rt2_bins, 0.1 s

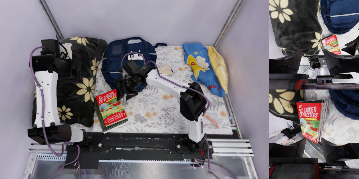R 232 93 142, -3 59 -80, 37 -74 -56, 61. L 272 335 297, 56 0 -83, 0 -100 -1, 83. Camera -186 4 946, 51 2 -86, 2 -100 -2

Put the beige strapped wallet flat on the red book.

0 132 122 128 126 126 127 74 128 128 128 128 128 128 11
